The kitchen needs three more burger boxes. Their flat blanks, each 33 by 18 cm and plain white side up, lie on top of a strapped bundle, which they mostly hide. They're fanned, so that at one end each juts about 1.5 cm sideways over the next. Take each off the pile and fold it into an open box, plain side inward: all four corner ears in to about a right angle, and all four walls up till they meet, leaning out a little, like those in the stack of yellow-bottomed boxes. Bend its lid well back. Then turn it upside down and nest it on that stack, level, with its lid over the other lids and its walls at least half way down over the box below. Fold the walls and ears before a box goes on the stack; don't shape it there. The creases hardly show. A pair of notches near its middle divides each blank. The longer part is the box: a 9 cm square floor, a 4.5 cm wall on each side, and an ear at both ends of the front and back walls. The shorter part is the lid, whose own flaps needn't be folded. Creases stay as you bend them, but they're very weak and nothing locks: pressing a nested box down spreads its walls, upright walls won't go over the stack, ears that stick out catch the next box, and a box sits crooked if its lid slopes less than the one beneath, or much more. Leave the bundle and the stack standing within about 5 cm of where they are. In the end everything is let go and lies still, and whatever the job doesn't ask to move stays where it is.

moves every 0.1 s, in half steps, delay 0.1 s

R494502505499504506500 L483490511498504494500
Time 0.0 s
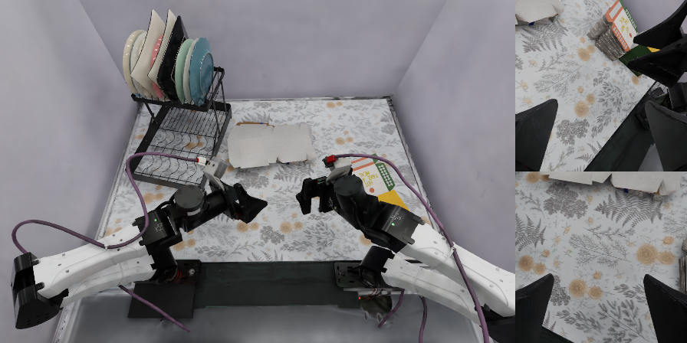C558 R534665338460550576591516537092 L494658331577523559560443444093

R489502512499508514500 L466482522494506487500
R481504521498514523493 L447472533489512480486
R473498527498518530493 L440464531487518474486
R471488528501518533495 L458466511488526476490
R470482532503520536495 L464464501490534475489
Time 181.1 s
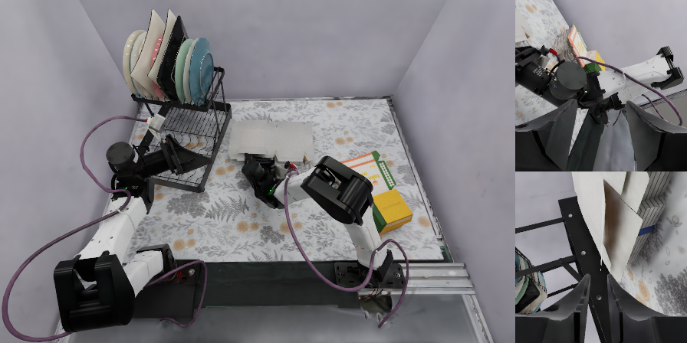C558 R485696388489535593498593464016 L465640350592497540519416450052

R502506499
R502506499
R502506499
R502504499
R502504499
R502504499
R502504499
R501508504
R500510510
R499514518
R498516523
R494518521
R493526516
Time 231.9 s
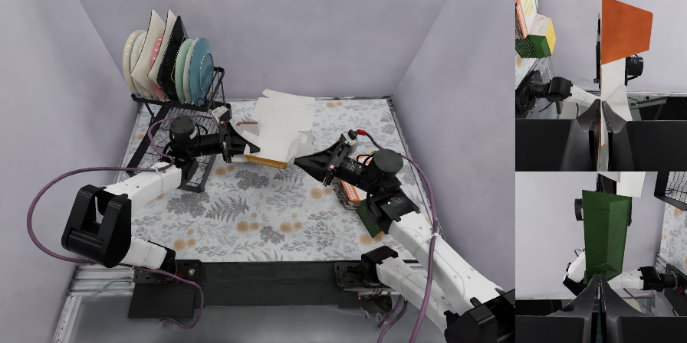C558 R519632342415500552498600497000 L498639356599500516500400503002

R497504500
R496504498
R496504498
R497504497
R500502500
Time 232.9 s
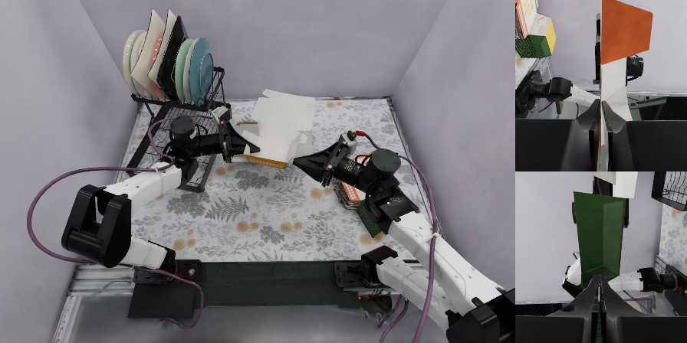C558 R518633342415502553499600495000 L498639356599500516500400503002

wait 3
R496496501
R493494501
R491492502
R491494505
R492500506
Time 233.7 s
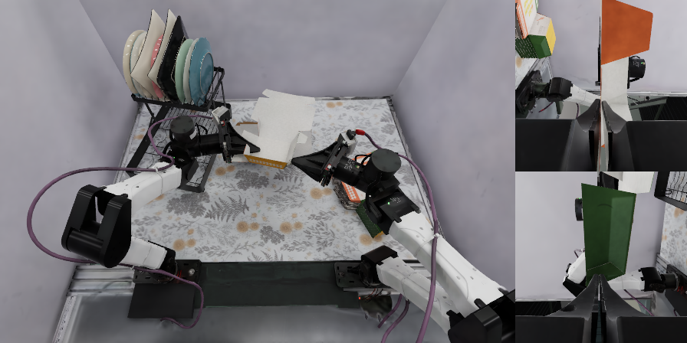C558 R517631342415500552499600498000 L498639356599500516500400503002

R493504508
R495506507
R496506508
R498508507
R498508507
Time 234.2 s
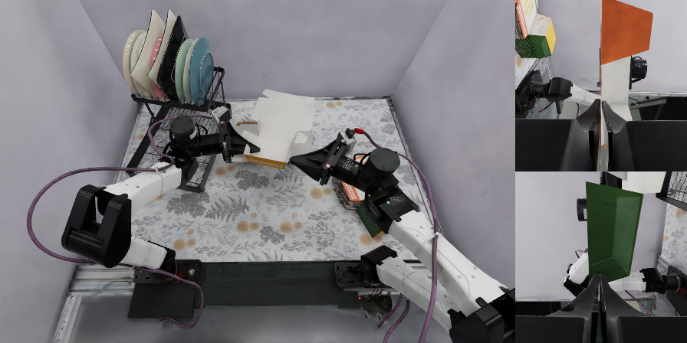C558 R516630342415500553499600498000 L498639356599500516500400503002

R506508501
R513508494
R535510515497496500500
R553512534497488500500
R556516544497486500500
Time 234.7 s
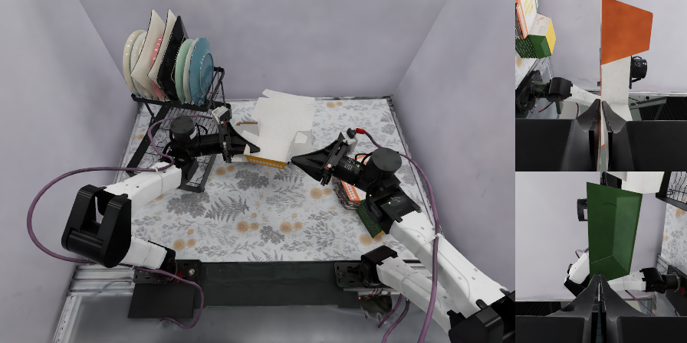C558 R519630343416500554499600497000 L498639356599500516500400503002

R550522539500474503500
R543526527503464503500
R547526523508460504500
R538514513511466504500
R521520514511468504500
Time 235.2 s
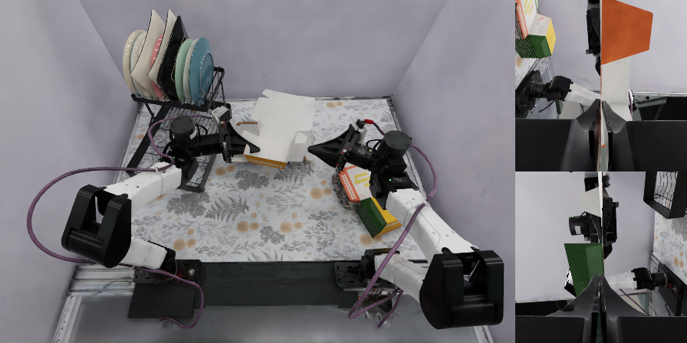C558 R530639356412504548499600491000 L498639356599500516500400503002

R508528517513470503500
R507538528511474504500
R492536535507482502500
R475522530507488502500
R470486517510492502500
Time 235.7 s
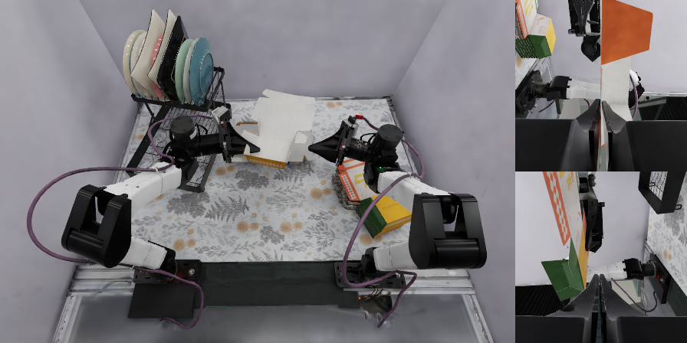C558 R531647364407502536499600492000 L498639356599500516500400503002

R472464510510494502500
R485458504
R495456504
R497462500494502502500
R496466495491502502500
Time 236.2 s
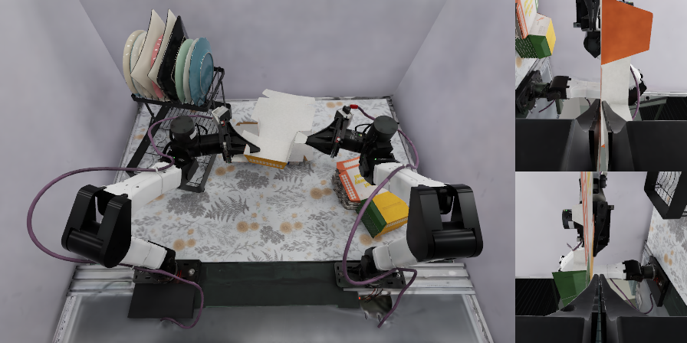C558 R527642366405499533499600500000 L498639356599500516500400503002

R492470493491502502500
R491472495491500502500
R488478494491500502500
R486480496491500502500
R492488496491502502500
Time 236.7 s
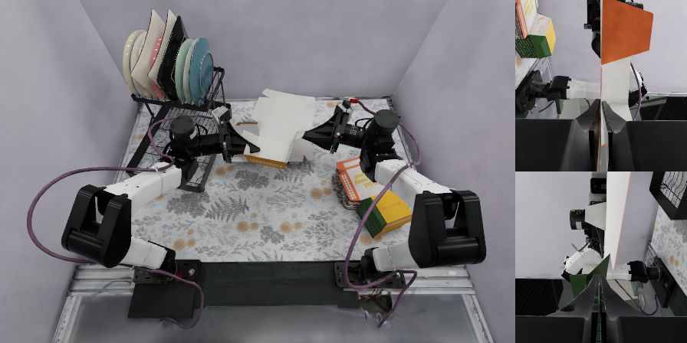C558 R525637366405499532499600500000 L498639356599500516500400503002

R495490497493502501500
R500494497493502501500
R500494497493502501500
R502494496
R501494494
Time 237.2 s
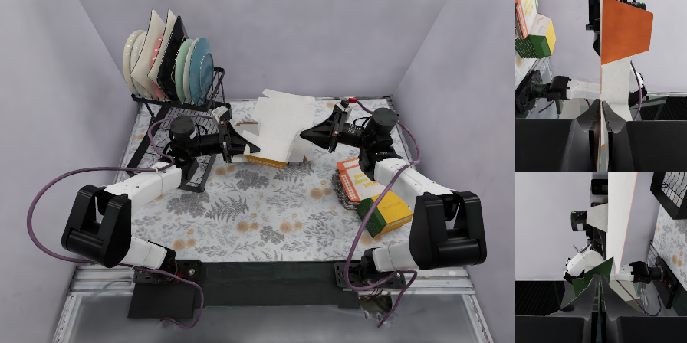C558 R524636366406500533499600497000 L498639356599500516500400503002

R501494494
R500496497
hold
hold
hold
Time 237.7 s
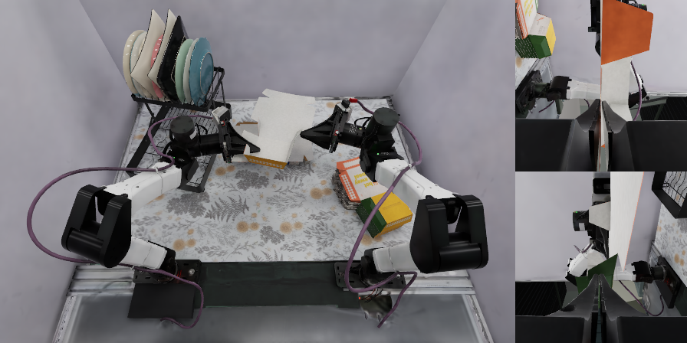C558 R525635365406500533499600496000 L498639356599500516500400503002

hold
R494500502503498500500
R487498503
R484496505
R486496509
R492500512
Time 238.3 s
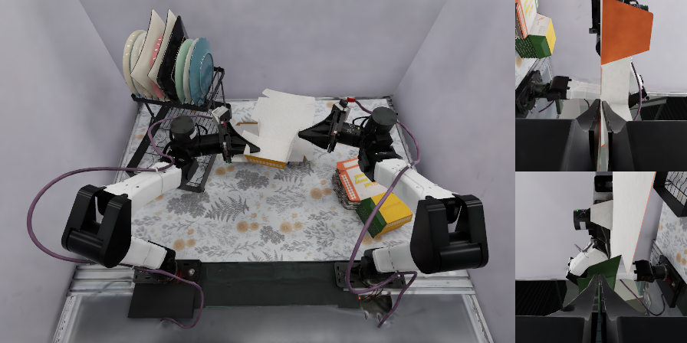C558 R523634365405500532499600497000 L498639356599500516500400503002

R496506511
R499510511
R498512510
R498512510
R498512510
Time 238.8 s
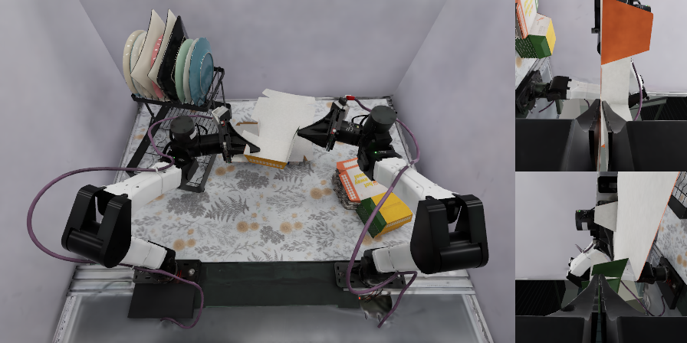C558 R522633365405499532499600498000 L498639356599500516500400503002

R508510507
R517504499
R534496485
R545494474503496500500
R553494467503496500500
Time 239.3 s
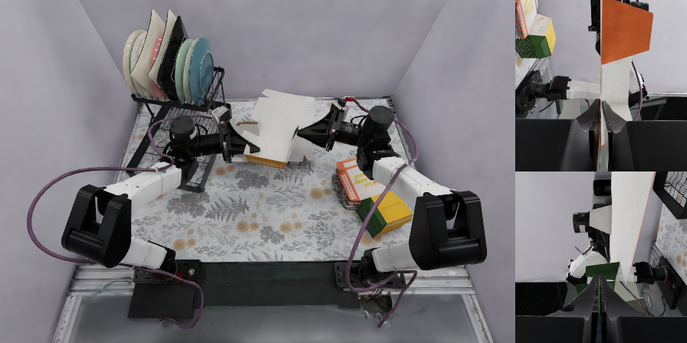C558 R523634367406500533499600496000 L498639356599500516500400503002

R539496463503492500500
R529508466502490499524
R527518473499490498524
R529522479499492498520
R530524483497494500500
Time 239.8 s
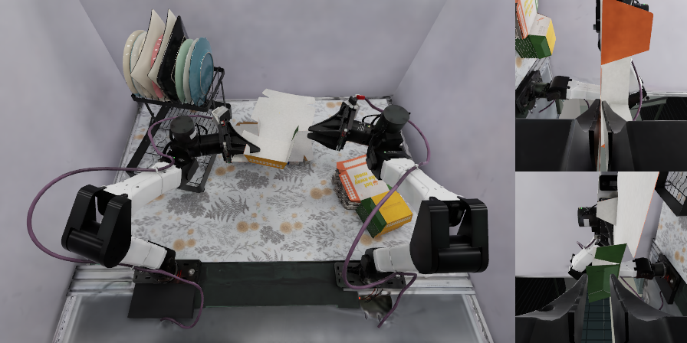C558 R530632365405499532499600498022 L498639356599500516500400503002

R526526484497494500500
R524528485497494500500
R524530488497494500500
R522530490496494501500
R517528489496494501500
